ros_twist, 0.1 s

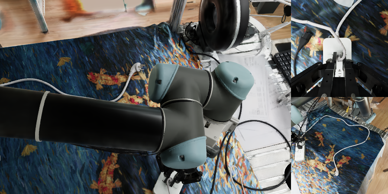R 639 -187 54, -26 -30 -92, -75 66 0, 14. Camera 484 -273 809, 18 42 -89, 97 -24 8

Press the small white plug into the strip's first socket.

twist: {linear: {x: 0.000, y: 0.000, z: 0.000}, angular: {x: 0.00, y: 0.00, z: 0.00}}
gripper: {position: 0.000}
